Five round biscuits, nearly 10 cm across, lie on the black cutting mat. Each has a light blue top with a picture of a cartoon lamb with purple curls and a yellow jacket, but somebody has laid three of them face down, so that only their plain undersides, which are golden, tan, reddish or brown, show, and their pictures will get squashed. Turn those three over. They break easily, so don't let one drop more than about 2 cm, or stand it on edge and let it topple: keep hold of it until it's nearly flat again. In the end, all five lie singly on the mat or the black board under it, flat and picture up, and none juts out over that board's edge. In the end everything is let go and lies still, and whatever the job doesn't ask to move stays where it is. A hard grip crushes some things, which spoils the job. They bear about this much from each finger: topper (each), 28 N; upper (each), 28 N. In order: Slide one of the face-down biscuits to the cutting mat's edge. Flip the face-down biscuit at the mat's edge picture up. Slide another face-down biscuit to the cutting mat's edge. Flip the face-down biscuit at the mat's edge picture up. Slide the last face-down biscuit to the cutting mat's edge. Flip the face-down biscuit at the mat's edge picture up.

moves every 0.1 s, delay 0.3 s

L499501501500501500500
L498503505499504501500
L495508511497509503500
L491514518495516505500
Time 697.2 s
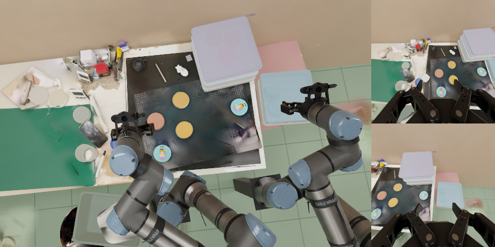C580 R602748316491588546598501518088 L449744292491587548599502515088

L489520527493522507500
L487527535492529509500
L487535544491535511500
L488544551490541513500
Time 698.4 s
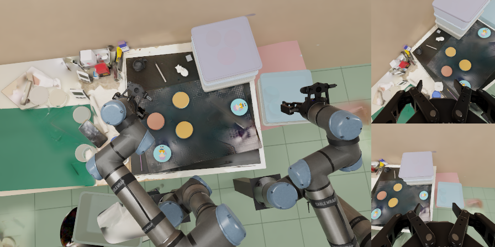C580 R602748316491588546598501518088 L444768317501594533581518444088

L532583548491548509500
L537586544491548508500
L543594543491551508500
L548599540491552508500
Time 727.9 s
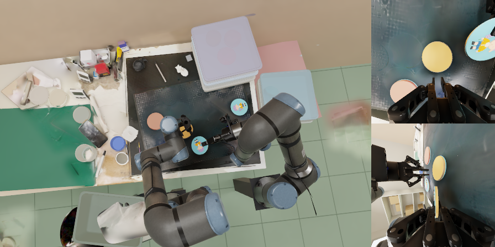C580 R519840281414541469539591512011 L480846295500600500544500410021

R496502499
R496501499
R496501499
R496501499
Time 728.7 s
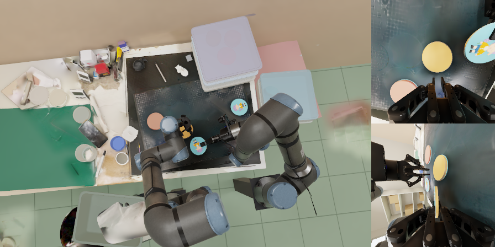C580 R517841281414541468539591513011 L480846295500600500544500410021

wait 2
R500506500
R501511500
R501512500
R501511500
R500507500501500498517
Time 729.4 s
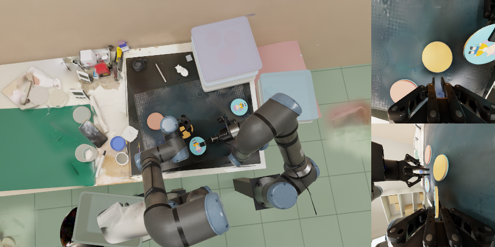C580 R516841281414541468539591514011 L480846295500600500544500410021

R499504500502500495517
R501504501503500491517
R504505501504500488517
R508506503504500488509
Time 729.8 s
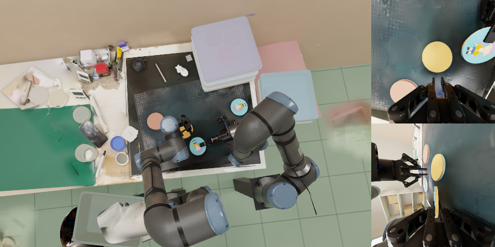C580 R516844281415541468539591514011 L480846295500600500544500410021

R511507503504500489500
R513506504504499491500
R514505504504499492500
R514504505504500489500
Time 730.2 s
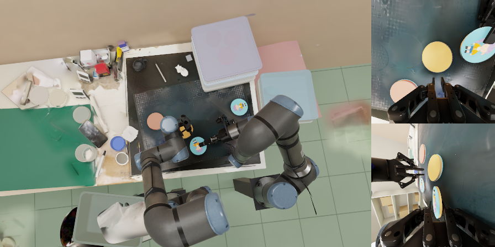C580 R517845281418548470546588516028 L480846295500600500544500410021

R514503505505500486500
R515502505507500482500
R515502505508500478500
R515502505508500478500
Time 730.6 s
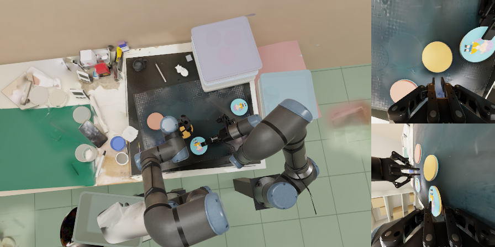C580 R520847282423557471553582519028 L480846295500600500544500410021

R516502505508500478500
R516497505506500484500 L501505501
R517492505504500489500 L502510501
R514487504502500494500 L502513501
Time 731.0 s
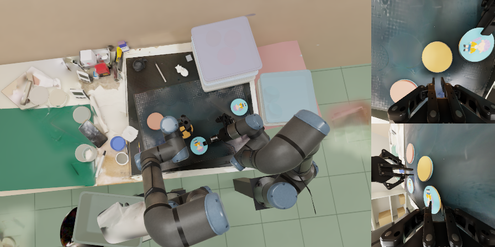C580 R523848284433570475566571524028 L480846295500600500544500410021

R512483503501500497500 L502515501
R508486502492511496500 L503513501
R505490502484522494500 L504511502
R503494502472538490500 L508507504
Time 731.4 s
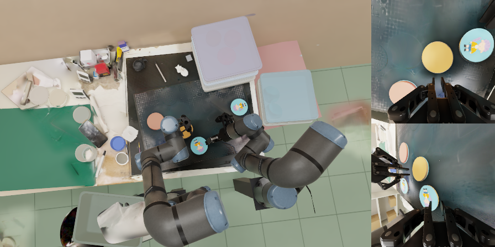C580 R527846285442578478574562526028 L480848295500600500544500410021

R502496501462551486500 L512505507500502500500
R501497501454562484500 L515503510500505500500
R500498501449569482500 L517501513500508500500
R500498500446573481500 L519501514500510500500
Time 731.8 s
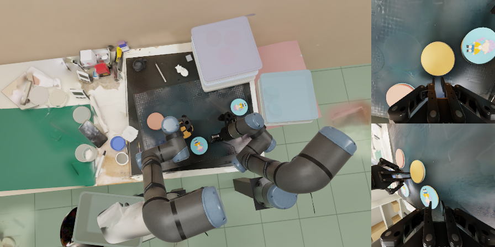C580 R528844285442579478578561513028 L481850296500600500544500410021

R500499500444576480500 L519501514500511500500
R500499500444577480500 L520501513500512500500
R500499500443578480500 L520500513500512500500
R500499501446574481500 L520500512500512500500
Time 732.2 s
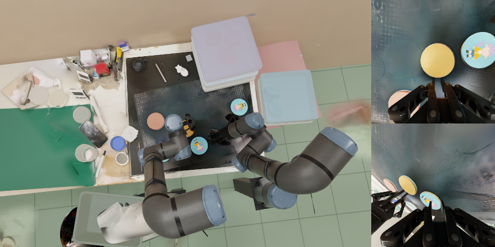C580 R528844285442579478574539445028 L485851298500600500539500408021

R500499500449570482500 L521500512500512500500
R506499501459555487500 L522500511500512500500
R512499502469541491500 L522501511500512500500
R518499504479527496500 L523501510500511500500
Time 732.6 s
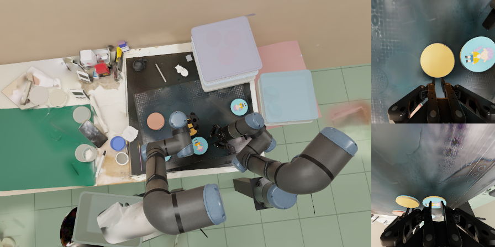C580 R528843286442579479533499406028 L490851302499600500530500404021

R522499504486518499500 L523501510500511500500
R524499505490512501500 L523501509500511500500
R522500504492509502500 L521500508500510499500
R522500504493507502500 L521500507500509499500
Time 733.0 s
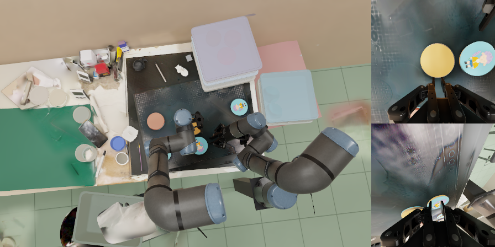C580 R530843286441578479494470405028 L495851304499600500520500402021

R522500504494506503500 L522500506500509499500
R523500504494506503500 L523501506500509500500
R524500504494506503500 L524501506500509500500
R524500504494507503500 L524501506500509500500
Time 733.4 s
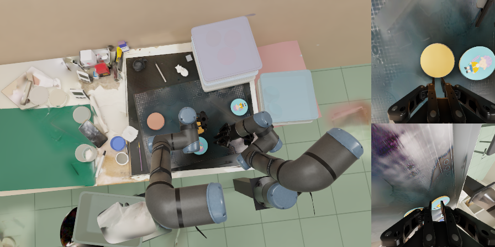C580 R536843287438576478487463408028 L500851306500600500512500401021

R522500503495506502500 L521501505500508500500
R522500504494506502500 L521501504500507500500
R522500504494506502500 L522501503500507500500
R523500504494506502500 L523501502499507500500
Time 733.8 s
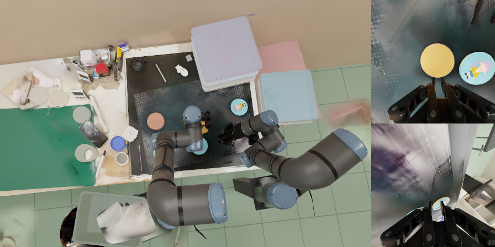C580 R541843289435573478483458411028 L505851308500600501505501400021

R524500504494506503500 L524500502499507500500
R524500505494506503500 L524500502499507500500
R522500504495505503500 L522500502500506500500
R522499504495505502500 L522501501500505500500
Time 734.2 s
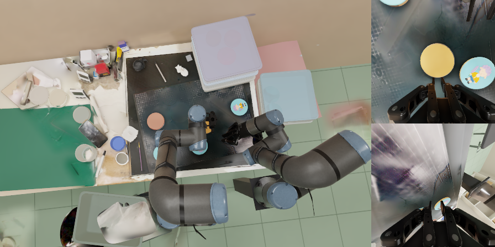C580 R546843289433571478479453414028 L510851309500600500499500400021

R522499504495505502500 L523501501500505500500
R523499505494506502500 L524501500500505500500
R523499505494506503500 L524501500500505500500
R524499505494506503500 L525501500500505500500
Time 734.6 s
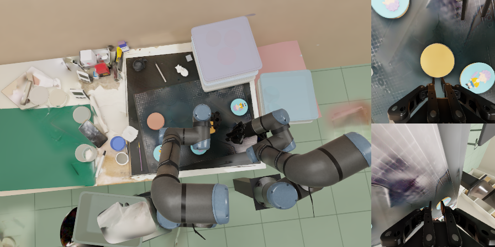C580 R552843291431568477477449417028 L516851309500600500493500400021

R521499505495505503500 L522501499500504500500
R522500504494505503500 L522500499500503500500
R522500504494505503500 L522500498500503500500
R523500505494505503500 L523500498
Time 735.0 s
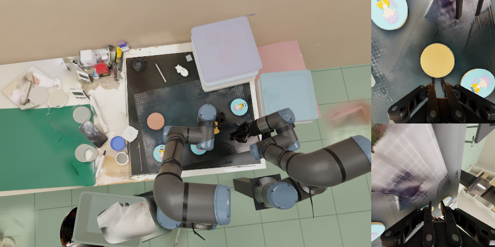C580 R557843292428566477474445421028 L521851309500600500489500401021

R524500505494506503500 L524501498500503500500
R524500505494506502500 L525501498500503500500
R522500504494505502500 L522501498
R522500504494505502500 L522501498
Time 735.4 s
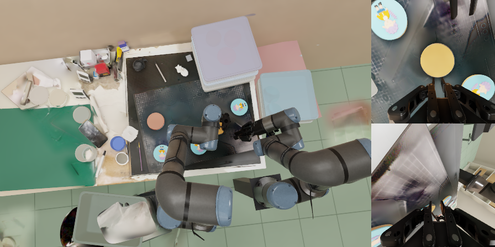C580 R562843293426564477472441424028 L526851309499600500487500401021

R522500504494505503500 L523501497499502499500
R523500505493505503500 L523501497
R523500505493506503500 L524501496
R524500505493506503500 L525501496500502500500
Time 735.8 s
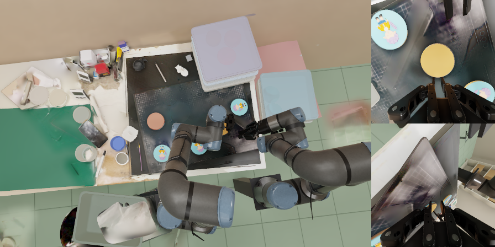C580 R568843294424561477470436429028 L532851308499600501485501401021

R521500504494505503500 L522501497
R522501504494505503500 L522501496
R522501504494505503500 L522500496
R500500500500500500500 L500500500
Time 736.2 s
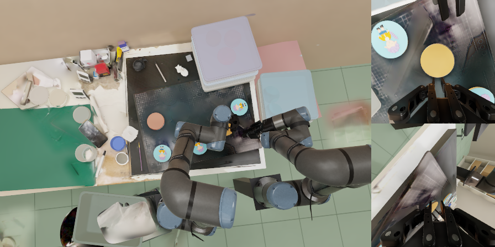C580 R572843295422558477468432434028 L537851308500600500483500401021

R500500500500500500500
R496500499 L496501501
R498500499 L495501501
L497501500
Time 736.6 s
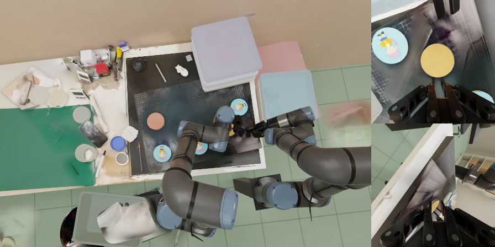C580 R577844296420556478467428438028 L540851307500600500483500402021

hold
hold
hold
hold
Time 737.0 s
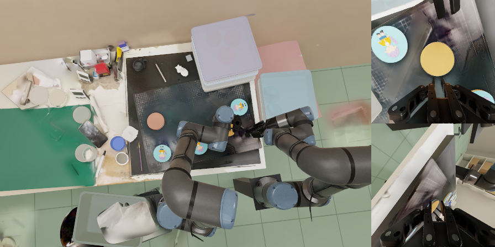C580 R576844296420556478468429438028 L539851307500600500482500402021

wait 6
R505500501498501501500 L501500500
R510500502497503501500 L503500500499499500500
R515500504495504502500 L507500500
R518501505494505502500 L510500499
R520501505493505503500 L513501498
R521501505493505503500 L515501498
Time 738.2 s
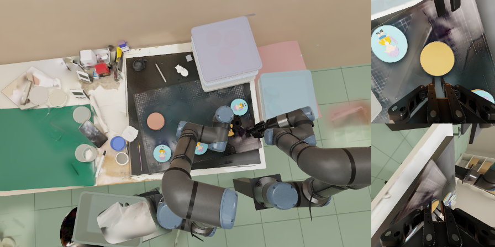C580 R577844296420555478467428439028 L539851307500600500482500402021

R521502505493505503500 L516501497
R522502505492506503500 L516501497
R522503505492506503500 L516501497
R522503505492506503500 L516501497
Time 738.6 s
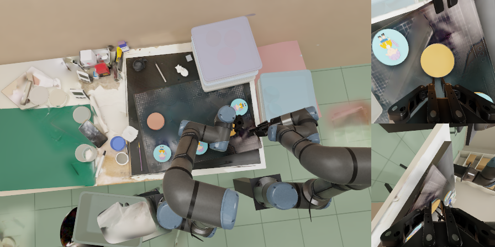C580 R582844297418553478466424444028 L542851307500600500483500401021

R522503505492506503500 L516501497
R521503505492505503500 L516501496
R521503505491505504500 L516501496
R521504505491506504500 L516501496
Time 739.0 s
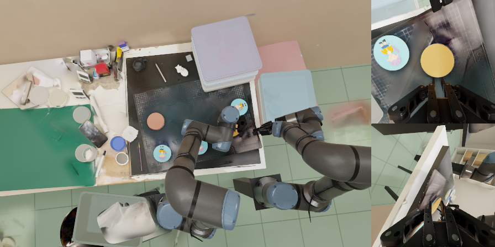C580 R587844298416549479466420451028 L546851307500600500483500401021

R521504505490506504500 L516501496
R521505505490506504500 L516501496
R521505505490506504500 L516501497
R521506505489506505500 L516501497
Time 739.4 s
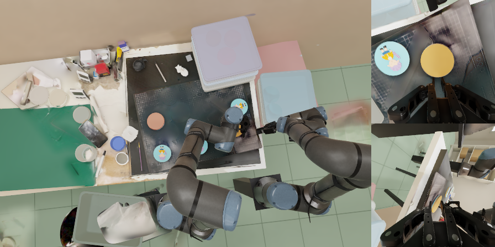C580 R592845299413545479466416458028 L549851306500600500483500401021

R521507505488507505500 L516501496
R520508505487507506500 L516501496500499500500
R519510505486508506500 L516501496
R518511505485508506500 L516501496
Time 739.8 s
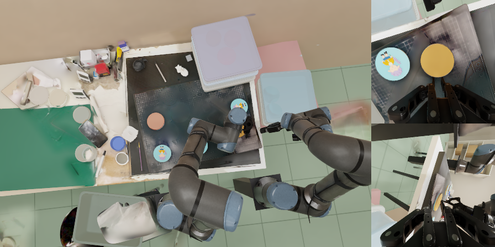C580 R597846300411541480467411467028 L553851305500600500483500401021

R515514505483508507500 L516502496500498500495
R513516505481509508500 L516501496500498500495
R509513504485507506500 L516501496500498500495
R506509503489505505500 L517501496
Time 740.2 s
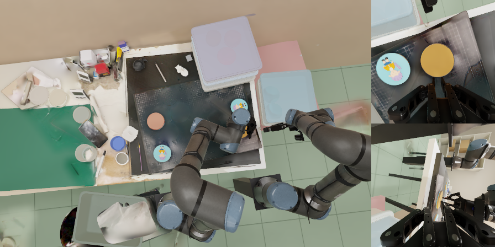C580 R601848301408535481469407478028 L556851305500600500484500401021

R504505502494503503500 L516501496500498500500
R502503501497502501500 L516501496
R501502501 L516501496500497500500
L516501496499497500500
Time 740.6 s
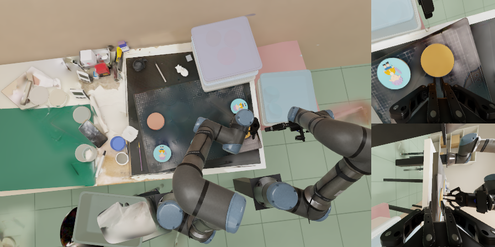C580 R604851302405527482474404494028 L561851304500600500485500401016

L516501496499497500500
L517502496499497500500
L517502496500497500500
L516502496500497500500
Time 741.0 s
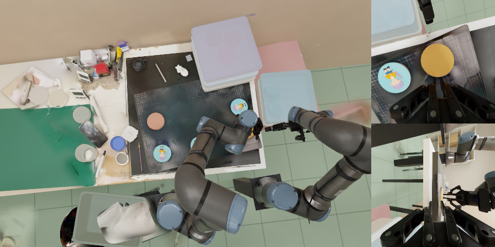C580 R605852303405526483474404496028 L564850303500600500488500401017

L512501496
L511501497500497500500
L511501497
L510501497
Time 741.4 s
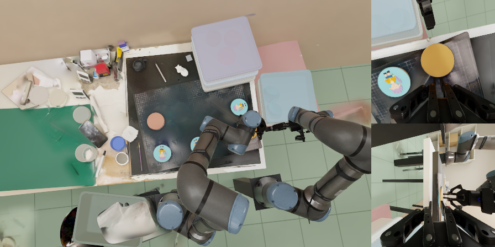C580 R605852303405526483474404496028 L568851302500600500490500400017

L510501497499497500500
L510501497
L509501498
L508501498500498500500
